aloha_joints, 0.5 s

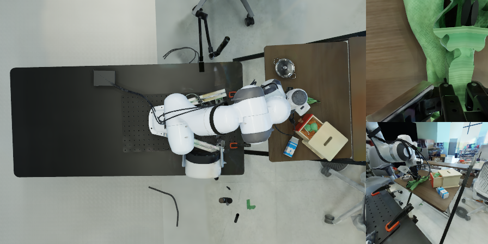R joints 10 43 1 -119 -15 170 26, 574 123 19, 12 0 -99, 1 100 0, 12. Camera 12 55 1991, 0 -3 -100, 100 2 0
[0.169, 0.756, 0.010, -2.084, -0.264, 2.972, 0.452, 0.13]

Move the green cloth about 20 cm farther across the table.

[0.109, 0.847, 0.086, -1.812, -0.238, 2.767, 0.380, 0.00]
